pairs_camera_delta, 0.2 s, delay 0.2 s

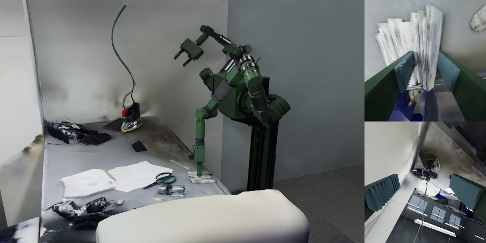R -14 -408 2271, -71 70 -2, 63 62 -48, 86. L 82 241 1604, -1 98 22, 3 -22 98, 36. Camera 793, 0 -94 -34

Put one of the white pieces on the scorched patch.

R: position x=+0 y=+0 z=+0 | L: position x=-1 y=+1 z=+0 rotation rx=-0.1 ry=-0.2 rz=+0.0 grip=-36
